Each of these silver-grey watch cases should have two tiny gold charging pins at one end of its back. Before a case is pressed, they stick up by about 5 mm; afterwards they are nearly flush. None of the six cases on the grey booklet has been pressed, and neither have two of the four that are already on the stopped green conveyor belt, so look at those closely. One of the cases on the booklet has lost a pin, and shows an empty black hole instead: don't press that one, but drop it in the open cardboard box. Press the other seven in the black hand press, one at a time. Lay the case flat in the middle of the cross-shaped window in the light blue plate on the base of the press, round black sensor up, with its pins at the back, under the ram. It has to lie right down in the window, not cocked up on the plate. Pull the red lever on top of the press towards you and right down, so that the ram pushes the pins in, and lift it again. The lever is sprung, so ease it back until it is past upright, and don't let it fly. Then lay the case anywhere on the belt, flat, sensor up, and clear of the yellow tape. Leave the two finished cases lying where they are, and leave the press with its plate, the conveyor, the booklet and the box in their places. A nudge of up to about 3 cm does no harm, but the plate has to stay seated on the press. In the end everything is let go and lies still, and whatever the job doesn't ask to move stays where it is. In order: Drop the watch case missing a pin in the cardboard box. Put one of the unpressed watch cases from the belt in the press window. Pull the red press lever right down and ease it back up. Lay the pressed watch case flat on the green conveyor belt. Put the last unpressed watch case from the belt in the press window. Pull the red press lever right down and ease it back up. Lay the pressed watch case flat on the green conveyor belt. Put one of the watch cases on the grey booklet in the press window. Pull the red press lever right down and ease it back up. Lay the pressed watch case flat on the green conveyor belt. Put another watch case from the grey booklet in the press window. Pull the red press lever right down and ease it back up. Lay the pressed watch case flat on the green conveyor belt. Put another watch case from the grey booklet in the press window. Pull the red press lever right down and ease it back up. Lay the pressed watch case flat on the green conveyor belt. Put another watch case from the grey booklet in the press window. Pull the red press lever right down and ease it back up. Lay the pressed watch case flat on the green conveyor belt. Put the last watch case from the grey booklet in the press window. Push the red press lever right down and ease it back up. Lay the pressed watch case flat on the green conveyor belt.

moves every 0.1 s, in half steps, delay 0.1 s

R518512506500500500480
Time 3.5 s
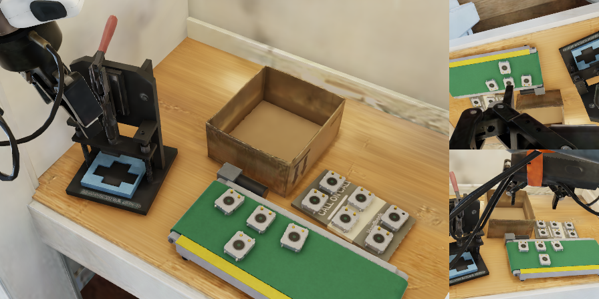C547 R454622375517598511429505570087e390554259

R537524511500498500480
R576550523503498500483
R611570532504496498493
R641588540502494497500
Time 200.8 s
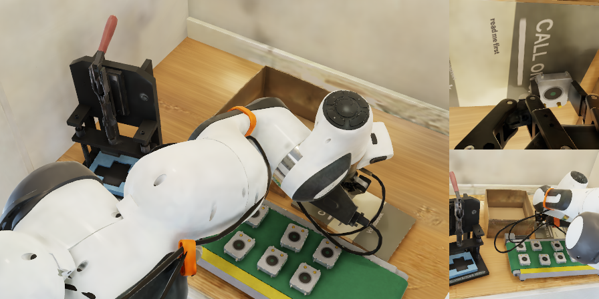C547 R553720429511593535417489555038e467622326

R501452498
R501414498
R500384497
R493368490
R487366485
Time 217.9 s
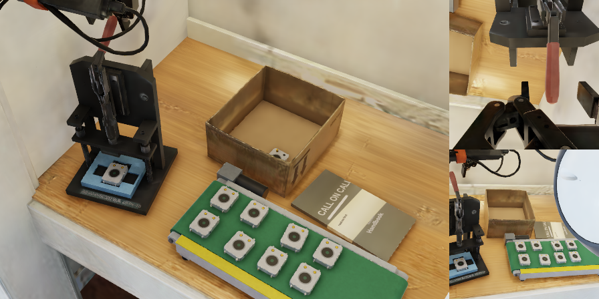C547 R449640447508595529404500529066e417561311

R450562335501500498515
R452584339503500500506
R462616372
R471640402
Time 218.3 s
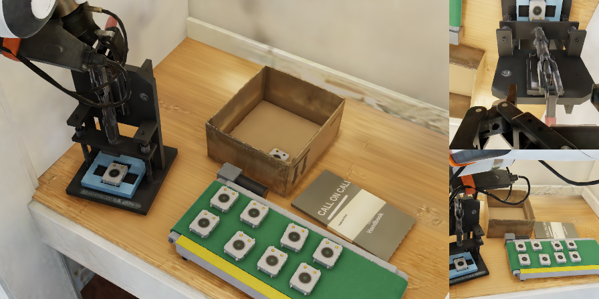C547 R444652431509596528404501528081e414557303

R485654438504504501500
R492662464504504501500
R500656490
R507650508
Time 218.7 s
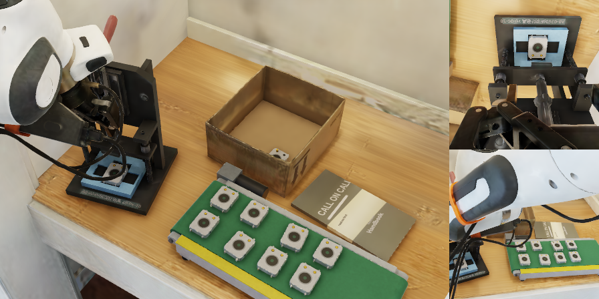C547 R440681421508596528404500527081e416559307

R515634524
R522620534
R521592541504504498500
R520570546504504498500
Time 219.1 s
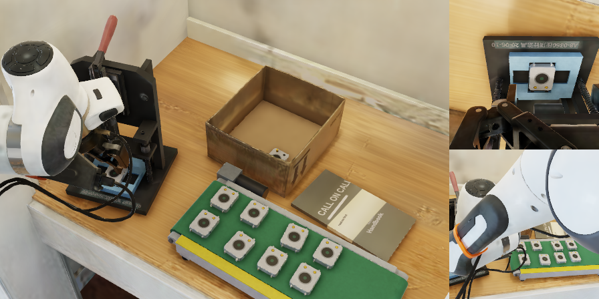C547 R441702422507596528404499527081e421566319

R517548541504504495500
R516532535504504495500
R513518525504504495500
R513510520504504495500
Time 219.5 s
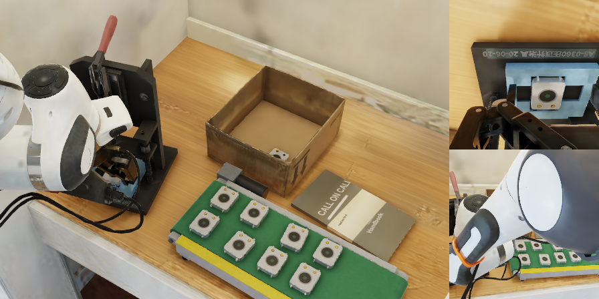C547 R442713426506596528404498527081e424574327

R513496515504504495500
R515486514504504495500
R513478513504504495500
R513476513504504495500
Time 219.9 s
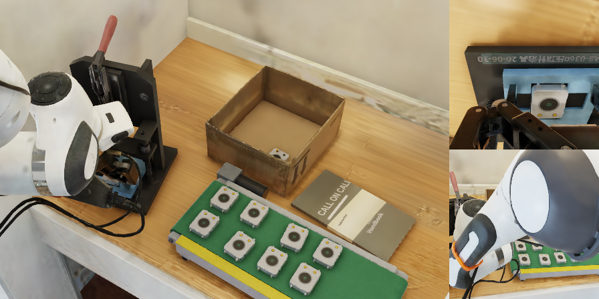C547 R442717427506596528404498527081e424576330

R511476511504504495500
R513476510504504495500
R510478507
R506482502
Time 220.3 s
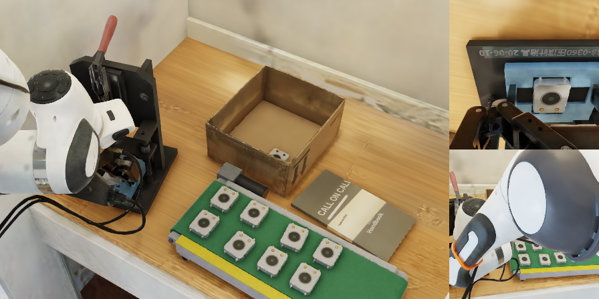C547 R443716428508595529404499528081e423576330

R502486497
R501490496
R499496492
R497500490
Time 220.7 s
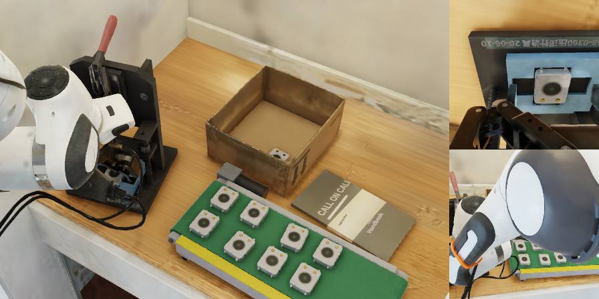C547 R444713429509595530404500529081e423576330

R497502490
R497502490
R499500492
R499500494
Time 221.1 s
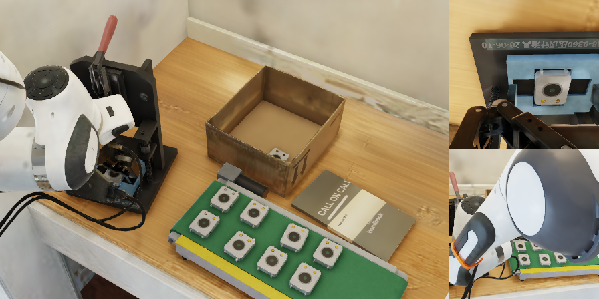C547 R444714429509595530404500529081e422575330

hold
hold
hold
hold
R502512504497500500481
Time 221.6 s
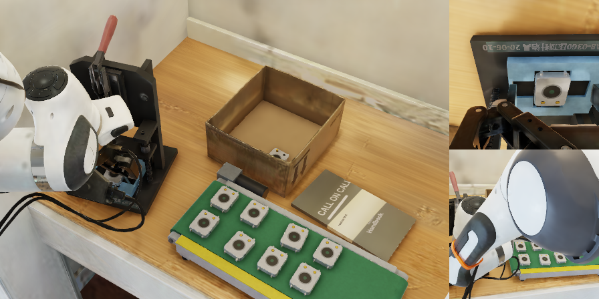C547 R443714428509595530404500529081e422575329

R503522510497500500480
R503522510497500500460
R503522510500500500460
R503518510500500500461
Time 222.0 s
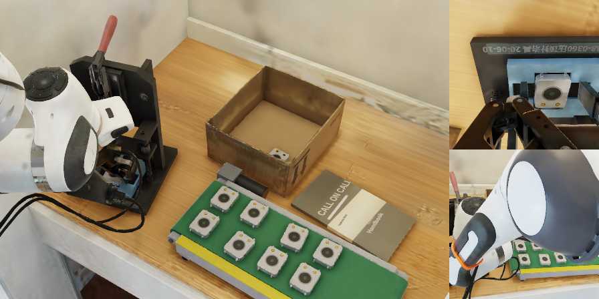C547 R443714428509595529404500529049e422575329

R501512511500500500471
R501508511500498500480
R501506508500498500482
R501494506500498500482
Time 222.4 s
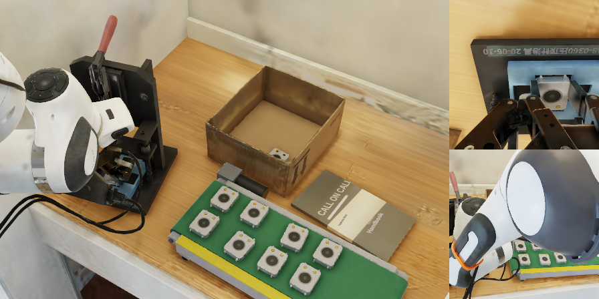C547 R443715428509595529404500529037e422575329

R499482502500498500482
R499468482
R499454462
R511444430500502500490
R522434409499504502490
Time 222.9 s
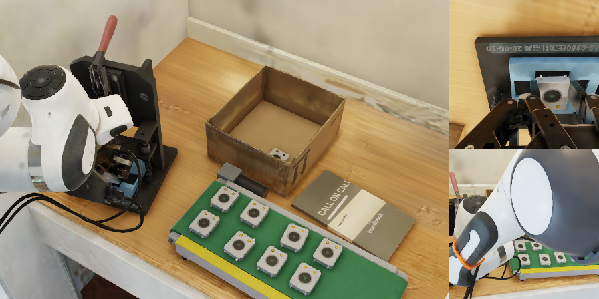C547 R444711426509595530404500530037e422573326

R560434399499514502490
R594436398499524502490
R624444401499530502490
R640452406499532502490
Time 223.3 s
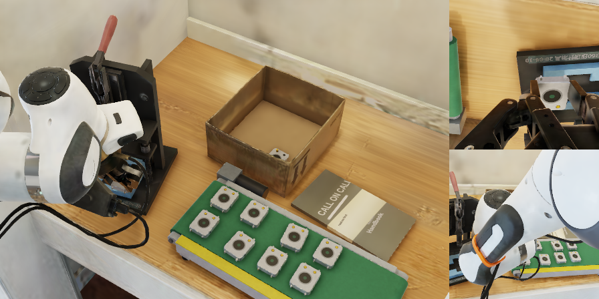C547 R454702413512595529408500538037e423565316

R648466412499530502490
R652478417499526502490
R654490421499520502490
R654500424500516503490
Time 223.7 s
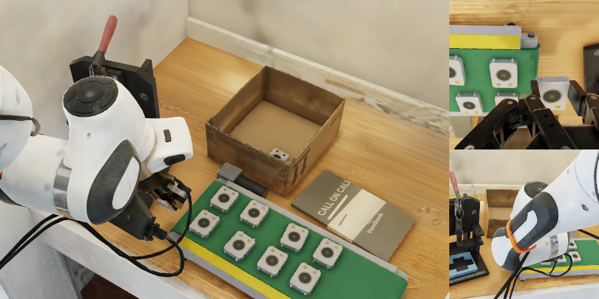C547 R477697399517595526415501553037e426561307

R656504428500512503490
R657506437500512503490
R660508446500510503490
R662514453502510504490
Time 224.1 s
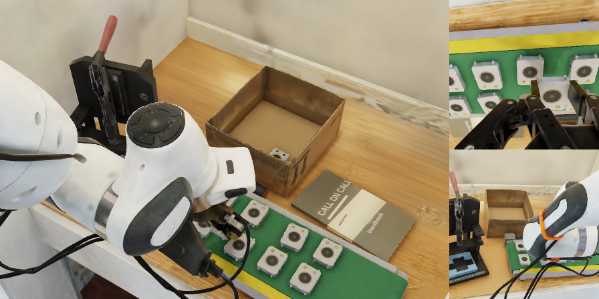C547 R504696382521595523421502562037e434562302

R666518458501510506490
R668522458502510504490
R667522459504510505490
R665524463504510505490
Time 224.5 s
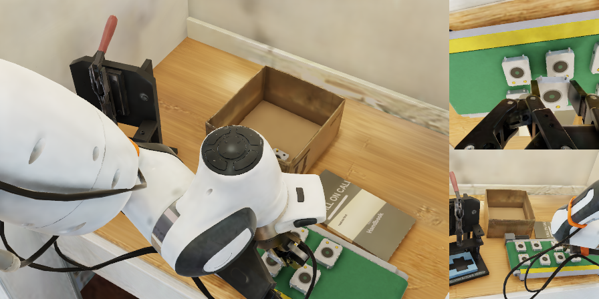C547 R525696372523595521426503567037e441565300

R648526472504508505490
R630528481505506504490
R595542497506502505490
R568554510506500505490
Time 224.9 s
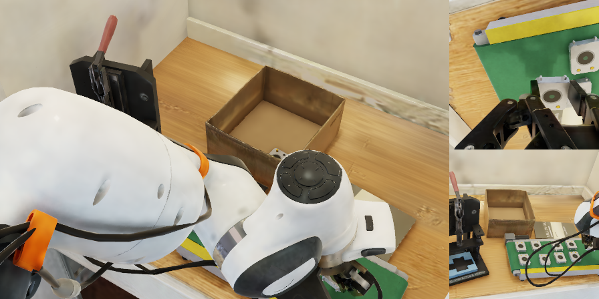C547 R547698361524595519430503572037e451571300

R540562520506498505490
R525562527506498505490
R515554529506498502490
R515544529507498500490
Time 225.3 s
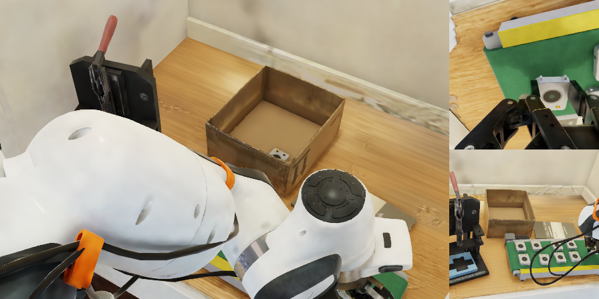C547 R549705361522596518431502572037e456575301

R516530528507498500490
R518520526508498499490
R519512525507498498490
R520510523507498498490
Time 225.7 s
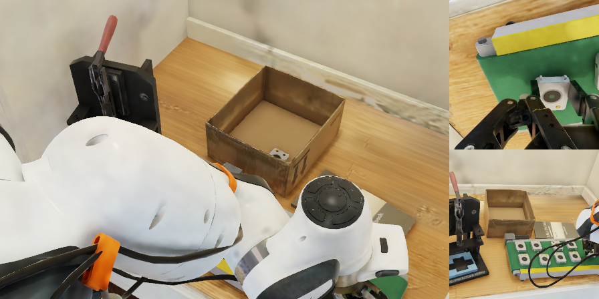C547 R549708361521596518430502572037e457577302

R520510523507498498490
R519510522507498498490
R515512519506498499490
R512510514
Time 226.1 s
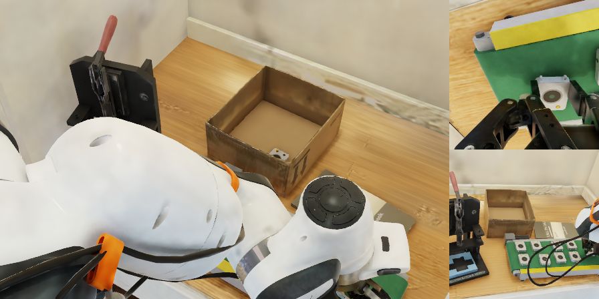C547 R550708363522596520430501571037e458578302

R508506506
R506502502
hold
R500496497
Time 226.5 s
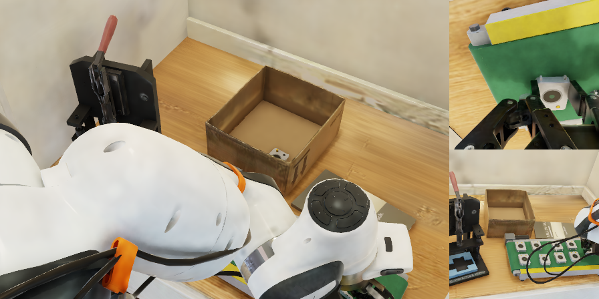C547 R552710365522595521430500571037e460580303

R497496498
R494496498
R494498498
R494498498
R495498496
R495498496
R495498496
R495496496500500500519
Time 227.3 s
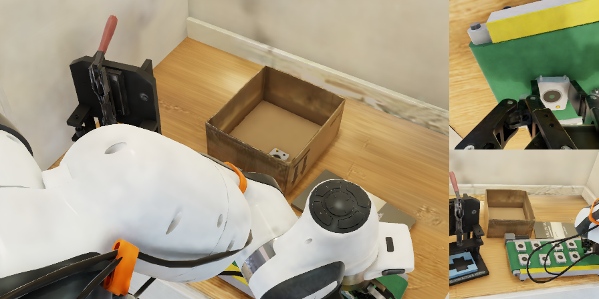C547 R552710365522595522430500571037e460580302

R495496496500500500519
R495496496500500500519
R495496496500500500511
R495476496
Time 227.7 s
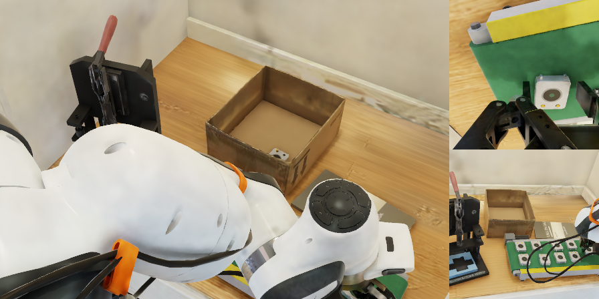C547 R552709365522595522430500571056e459579302

R494456498
R484422508499498502500
R471398515496494505500
R440380535491486511500
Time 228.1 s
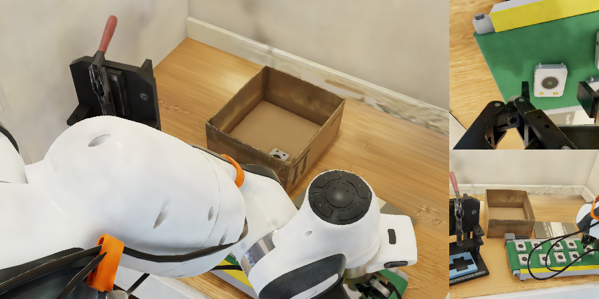C547 R552703366523595522429500571056e457576301

R418372551487480513500
R407378559486476512500
R407388559484474511500
R422410546484478508500
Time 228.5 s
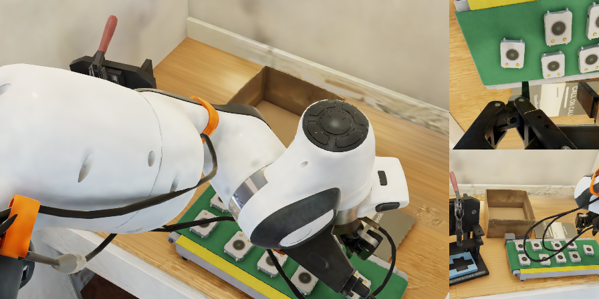C547 R541684374515596522423498564056e447568299

R440426535482480507500
R464448520485486503500
R482464514486490502500
R498482506489494501500
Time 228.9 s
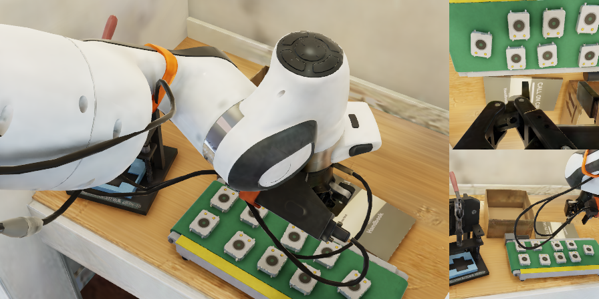C547 R530672381509598519417497556056e440563298

R507494500490496500500
R513500500493498500500
R514502498493498500500
R514500498493500500500
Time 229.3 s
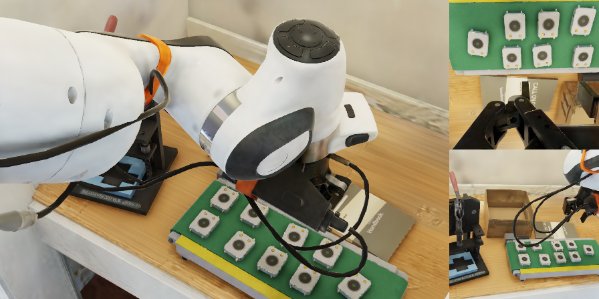C547 R528671382509598518416498554056e439563298

R514500498493500500500
R514502501494500498500
R513504503
R510506503
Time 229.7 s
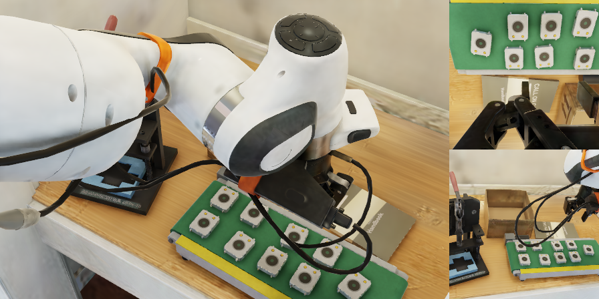C547 R529670381509598515415499553056e439563298

R505506504
R502504504
hold
hold
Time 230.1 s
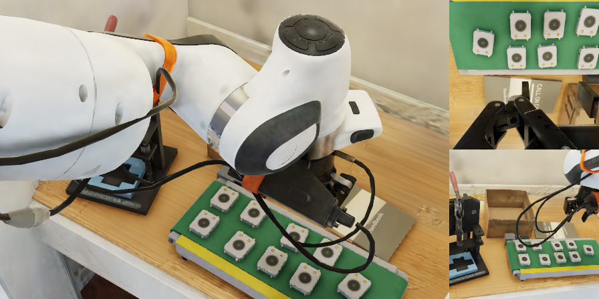C547 R530671382509599514416500554056e440564299

R498496499
R500496497
R498498496
R498498496
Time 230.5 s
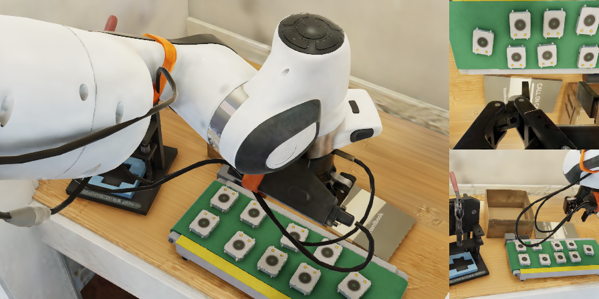C547 R530671382509599514416500554056e440564299

R497498498
R497498498
R497498498
R497498498
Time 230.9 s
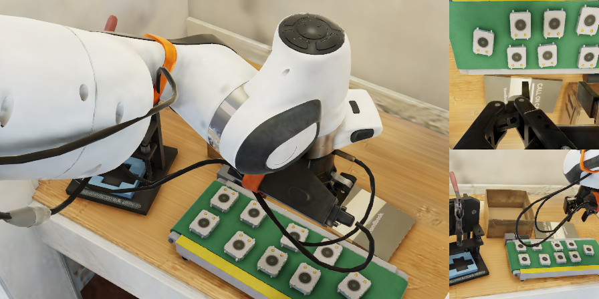C547 R530671382509599514416500554056e440564299

R497498498
R497498498
R497498498
R497498498
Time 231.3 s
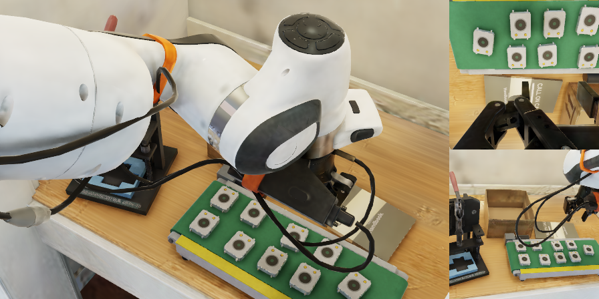C547 R530671382509599514416500554056e440564299

R497500498
R497500498
R497502498
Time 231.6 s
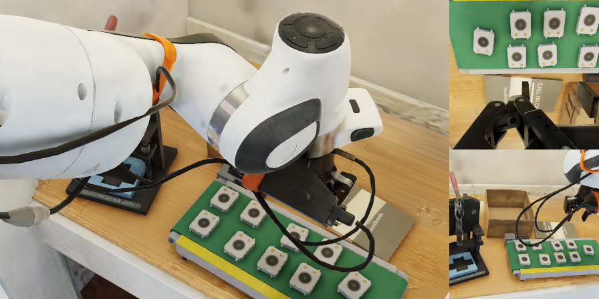C547 R530670382509599514416500554056e440564299

R497502498
R497502498
done
